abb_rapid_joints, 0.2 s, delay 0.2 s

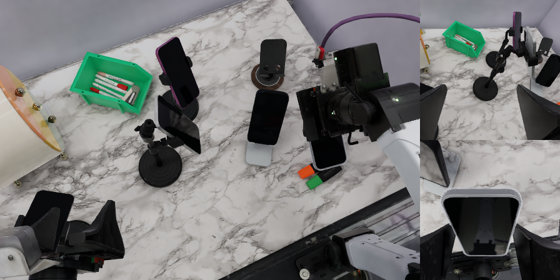R joints -10 75 73 -62 3 -2, 266 -357 188, 40 -11 -91, -17 -98 5, 76. L joints -43 48 55 -14 -21 -18, 264 129 340, 92 -36 -13, -32 -91 26, 90. Camera 121 -16 853, 30 -15 -94, -41 -91 1
T_ROB_R: MoveAbsJ [-10.2,75.2,72.6,-62.1,2.6,-1.6], vmax, fine, tool0;
T_ROB_R: g_MoveTo 76.0;
T_ROB_L: MoveAbsJ [-43.5,48.4,55.3,-14.3,-21.4,-18.0], vmax, fine, tool0;
T_ROB_L: g_MoveTo 90.4;

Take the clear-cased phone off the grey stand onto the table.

T_ROB_R: MoveAbsJ [0.1,72.1,64.9,-66.6,5.1,8.1], vmax, fine, tool0;
T_ROB_R: g_MoveTo 35.8;
